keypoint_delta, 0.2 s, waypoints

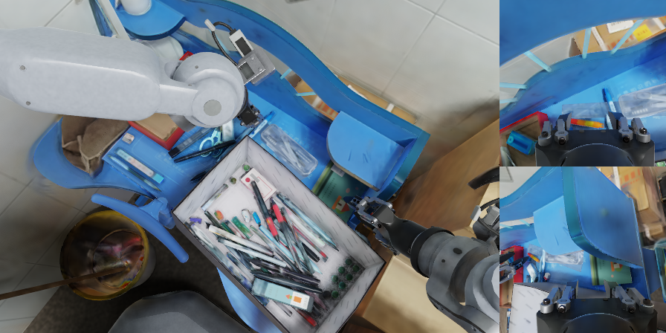R 190 649 143, -33 80 51, 60 59 -54, 40. L 4 698 371, 20 90 40, 57 23 -79, 57. Camera 780, 1 95 32, 100 -1 0

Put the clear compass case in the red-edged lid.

R500500500500500500500500500 L513490510491507454527512483
